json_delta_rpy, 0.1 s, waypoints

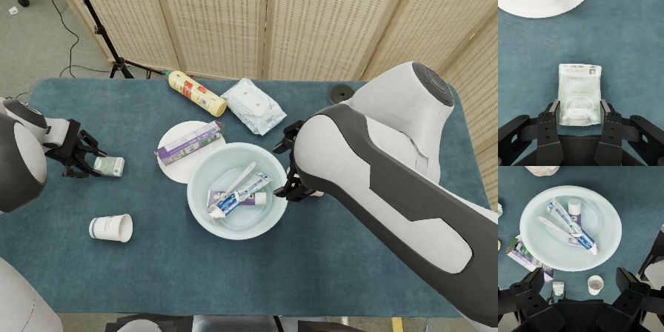R 377 -47 272, -3 47 -88, -100 -5 1, 85. L 464 448 27, -2 -47 -89, -100 2 1, 44. Camera 144 4 860, 38 1 -93, 6 -100 1

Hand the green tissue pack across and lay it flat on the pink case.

{"right": {"position": {"x": 0.1, "y": 0.8, "z": 0.1}, "rotation": {"roll": -0.6, "pitch": -0.2, "yaw": 0.1}}, "left": {"position": {"x": -1.4, "y": -5.3, "z": 65.3}, "rotation": {"roll": -0.2, "pitch": -0.6, "yaw": -0.4}, "grip": 0.04}}
